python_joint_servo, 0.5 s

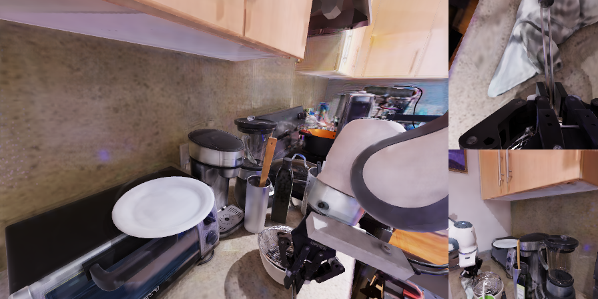R joints -10 -15 39 -159 55 155 41, 375 203 108, 14 33 -93, 86 42 27, 11. Camera 318 493 486, 62 -71 -34, -75 -66 2
arm.servo_j([-0.170, -0.268, 0.681, -2.779, 0.967, 2.701, 0.708])
arm.gripper.move(0.011)

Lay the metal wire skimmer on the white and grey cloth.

arm.servo_j([-0.170, -0.276, 0.680, -2.780, 0.953, 2.691, 0.723])
arm.gripper.move(0.036)
